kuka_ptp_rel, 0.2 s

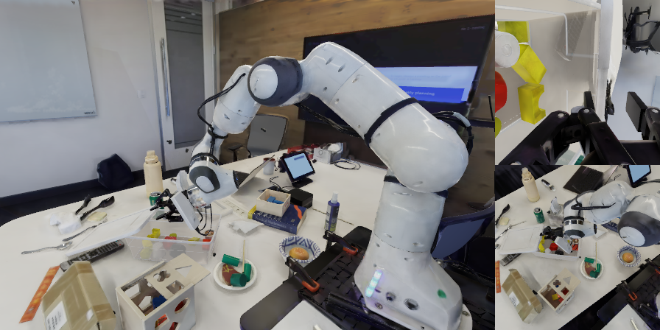R joints 14 55 0 -95 137 144 -69, 727 243 159, 65 59 -47, 34 32 88, 38. Camera -98 560 650, 68 -65 -33, -68 -73 3

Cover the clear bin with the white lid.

PTP_REL {A1 0.13, A2 0.71, A3 0.06, A4 1.04, A5 -0.06, A6 0.38, A7 0.23}
GRIP(38.3)
